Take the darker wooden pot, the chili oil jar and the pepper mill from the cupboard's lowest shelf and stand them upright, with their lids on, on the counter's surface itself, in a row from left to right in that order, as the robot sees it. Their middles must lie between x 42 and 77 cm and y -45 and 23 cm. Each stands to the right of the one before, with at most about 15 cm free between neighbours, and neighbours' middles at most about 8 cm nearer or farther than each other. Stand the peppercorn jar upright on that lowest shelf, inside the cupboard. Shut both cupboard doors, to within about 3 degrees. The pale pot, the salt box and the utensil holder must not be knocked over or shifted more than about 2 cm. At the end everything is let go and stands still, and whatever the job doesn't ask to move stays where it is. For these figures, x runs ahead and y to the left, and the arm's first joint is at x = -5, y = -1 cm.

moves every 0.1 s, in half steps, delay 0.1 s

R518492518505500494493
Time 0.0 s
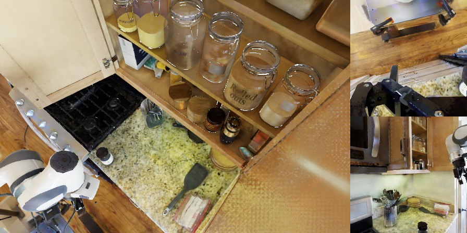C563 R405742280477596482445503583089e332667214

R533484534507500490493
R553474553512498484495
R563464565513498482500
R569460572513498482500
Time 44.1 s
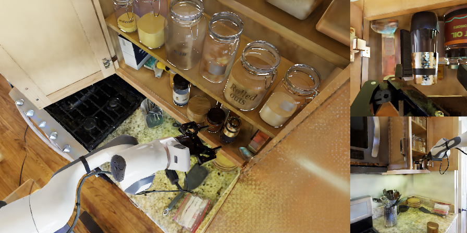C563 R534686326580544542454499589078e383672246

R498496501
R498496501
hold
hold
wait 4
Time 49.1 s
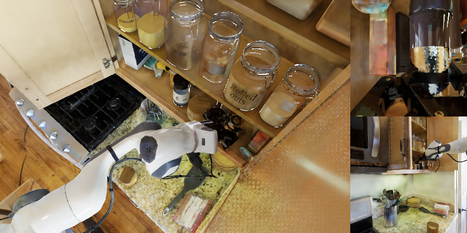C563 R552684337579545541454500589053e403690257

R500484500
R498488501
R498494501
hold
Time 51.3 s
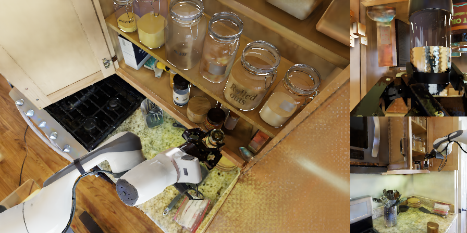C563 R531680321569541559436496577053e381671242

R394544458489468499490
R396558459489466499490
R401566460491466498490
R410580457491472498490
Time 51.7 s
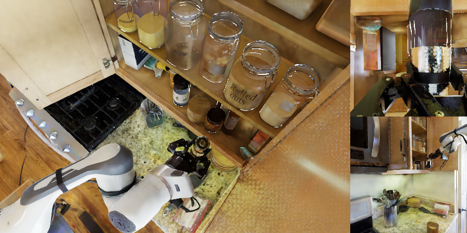C563 R520684317557541571423498563053e372667239

R418590455492476500490
R423600458492478500490
R435584463494484502490
R442586465494488502490
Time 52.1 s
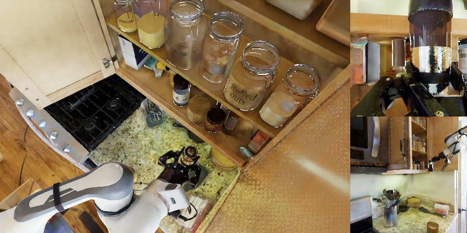C563 R513695313548542577415499553053e367666238

R445590468494490502490
R443600469494488502490
R450586473494492502490
R452588470496492501490
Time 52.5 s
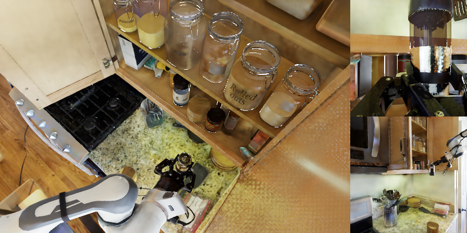C563 R508708311542542580412499547053e366665237

R450590471496492501490
R447600470496490501490
R452586472496492501490
R454588472496492501490
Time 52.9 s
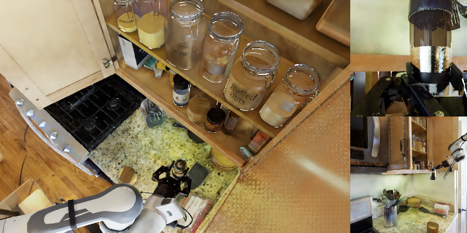C563 R505718309539542582410500543053e366665236

R455592474496492501490
R455602474496492501490
R462588476497494503490
R464592477497494503490
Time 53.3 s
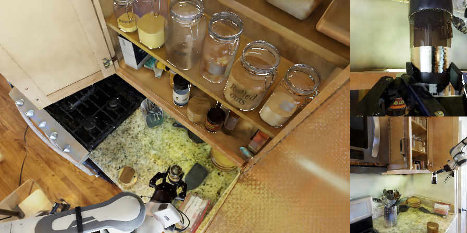C563 R501729307535543583408501539053e367665236

R465596479499494502490
R463604480499494502490
R465590481
R465592481499496502490
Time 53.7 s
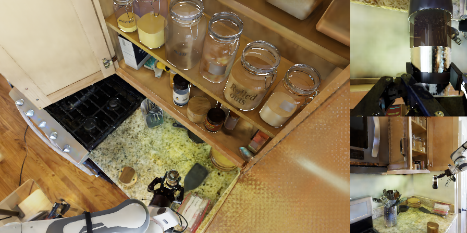C563 R498741306533543584407500536053e370666236

R465594481499496502490
R463602482499496502490
R466588483
R466592485497496503490
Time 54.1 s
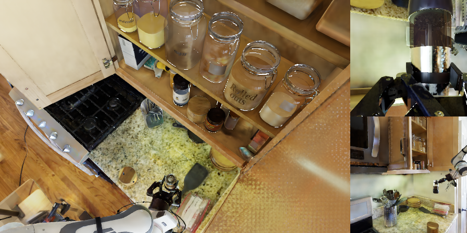C563 R496753304531542585406501534053e374667235

R466594485
R464602485
R466586485
R467590487
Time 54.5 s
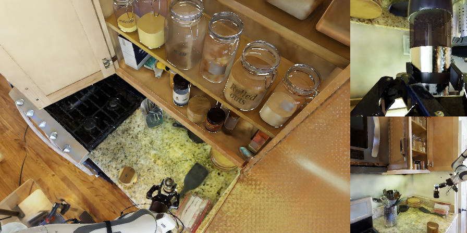C563 R494767304530543585405501533053e380670235

R467594487
R465602487
R468588489
R468592489
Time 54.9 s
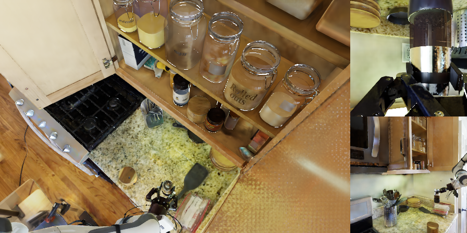C563 R493777303530542585405501533053e385672235

R468594489
R466602489
R466588491
R468592491
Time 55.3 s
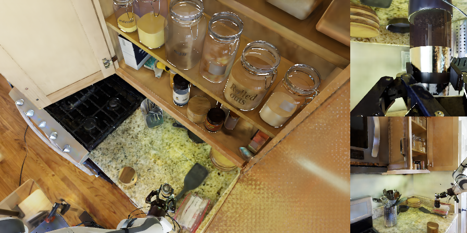C563 R491789302530542585406501533053e392675234

R469592492
R471592494
R474582497
R479572500
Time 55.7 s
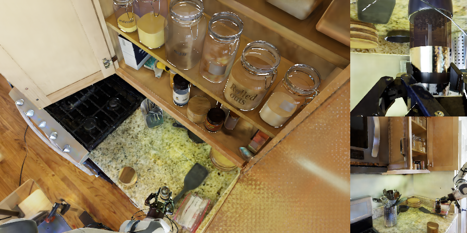C563 R489802301530543585406501533053e398680234

R484560501
R485550500
R485542500
R485536500
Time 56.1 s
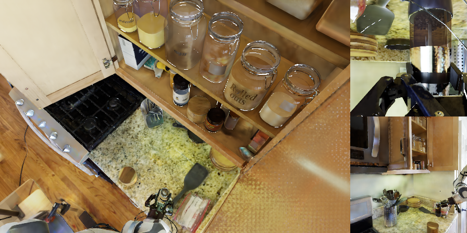C563 R489809301530543585406501533053e403684234

R484526501e508510514
R482524501e507508517
R482522503
R480522504
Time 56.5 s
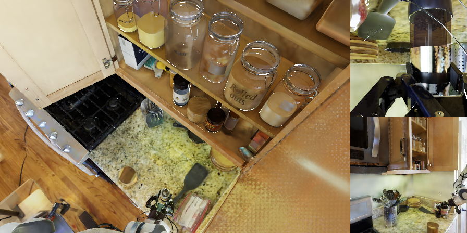C563 R489812301530543585406501533053e406686235

R480522502
R481522499
R481516499
R481512499
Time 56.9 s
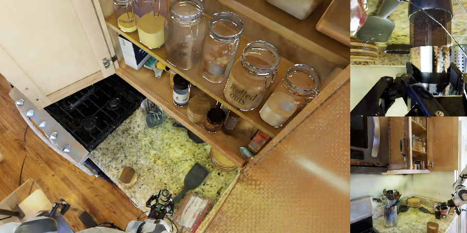C563 R489815301530543585406501533053e407687236

R481508499
R479506500
R479506500
R479506500
R479504500
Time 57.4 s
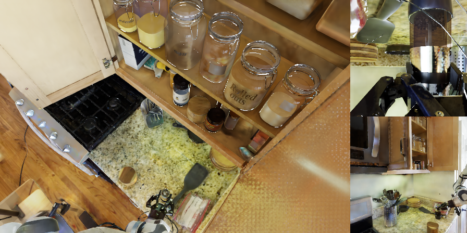C563 R489815301530543585406501533053e407687236

R481504499
R482504497
R484504496
R486504496
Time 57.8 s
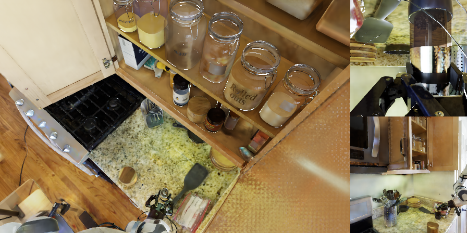C563 R488815302530543585406500533053e407687236

R491504496
R493504496
R497504497
R499504496
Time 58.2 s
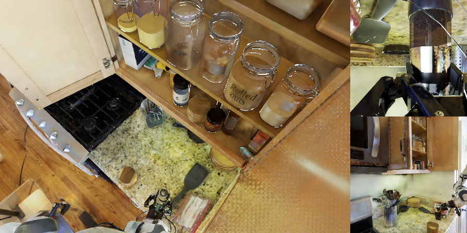C563 R487815302529543585405500533053e406687236

R501504498
R501504498
R503504497
R503504497
R503504497
R501504498
R503504497
R503504497
R503504497500500500526
R503504497500500500526
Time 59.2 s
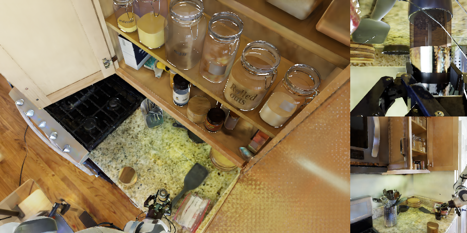C563 R487815302529543585405500533053e406687236

R503504497500500500526
R503498503502498499519
R505492509504498499509
R505490509
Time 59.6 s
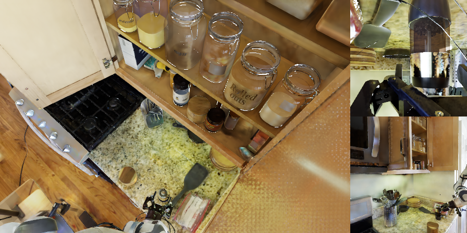C563 R486817300529546584406500533079e406687236

R507490508
R507490508
R507490508
R504494507
R501498504
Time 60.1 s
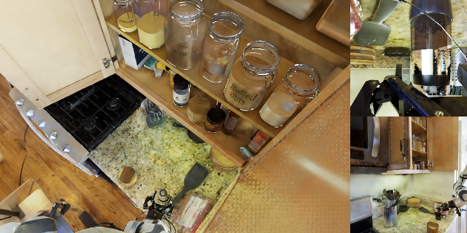C563 R487816301529544585405501533078e406687236

hold
R497478488
R493454475
R490408465
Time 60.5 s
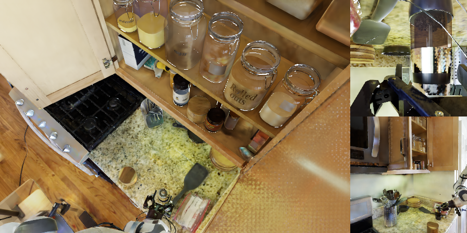C563 R487815301529544585405500532078e405685236

R487368456498506501500
R487338470496512501500
R485322490494516502500
R486324508490518503500
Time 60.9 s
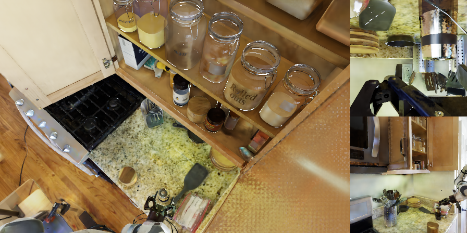C563 R490796298531543585406499535078e395678235

R485332521487518504500
R485338527485520504500
R487344527485522506500
R490346524487522506500
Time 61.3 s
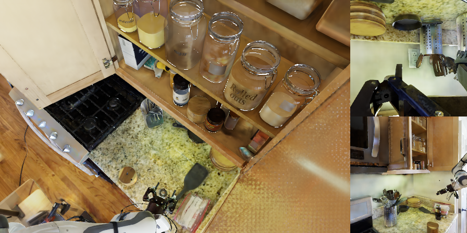C563 R492771304537547580410498543078e378669237

R495348520487522504500
R504348520488524503500
R511346522488524503500
R514348527490524503500
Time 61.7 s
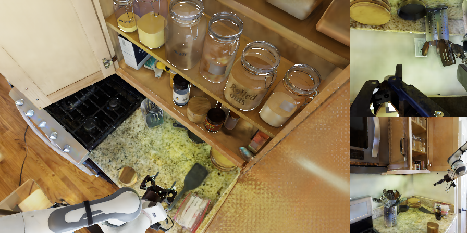C563 R493748309542552574414498551078e365665238

R520348532490524503500
R530352537492526502500
R537356541492528502500
R550364550494532502500
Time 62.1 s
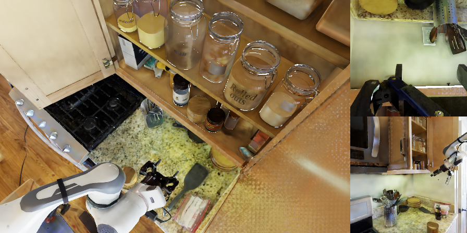C563 R496725315548557566420499560078e358664239

R560370555496532501500
R577378563500534500500
R593386569502536499500
R609398574504536499500
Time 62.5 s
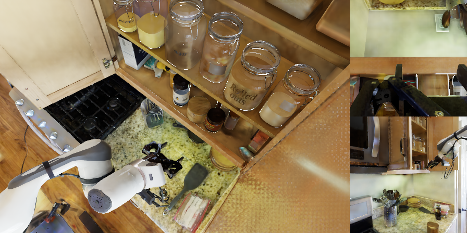C563 R503706324558560555430501572078e362665241

R620404582506536498500
R614418577508532498500
R604432572508528500500
R573458552507516502500
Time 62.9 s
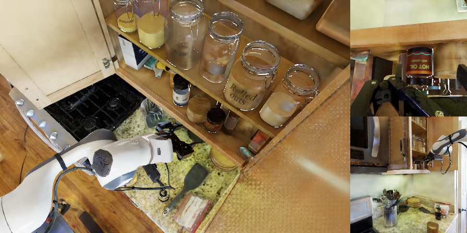C563 R516693334568559544444502583078e374668243

R547476532505508503500
R526488517
R513492509
R506494507
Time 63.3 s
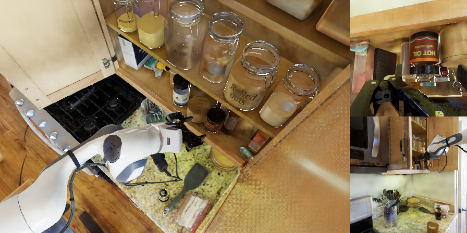C563 R522691337569558543447500585078e381671245

R504496505
R501498504
hold
hold
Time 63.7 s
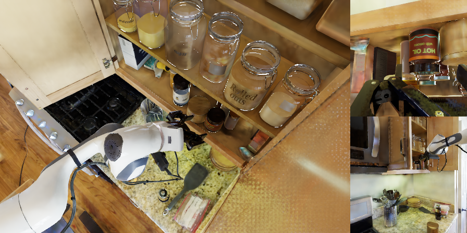C563 R522690338569558543447500585078e382672245

hold
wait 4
R514504513
R528506525
R550512542
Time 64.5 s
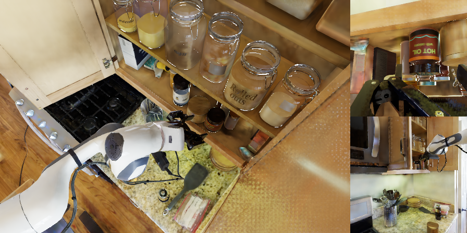C563 R523691339569559542447501585078e384673246

R568516555
R562512549
R566510547
R565504544
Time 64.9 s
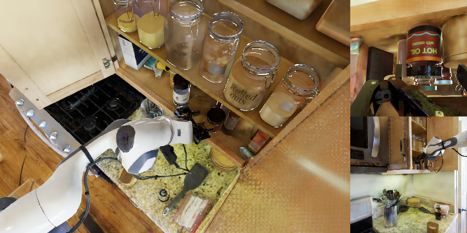C563 R530694345568559542447501585078e392678250

R551498531
R543494527
R535492521
R532492518
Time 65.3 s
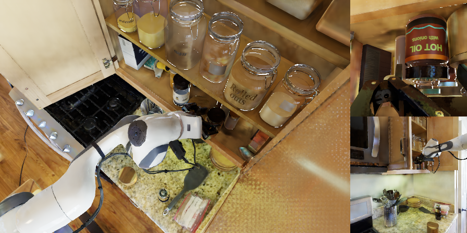C563 R536695349568559542447501585078e399685255

R528492517
R525492514
R522494510
R516494506
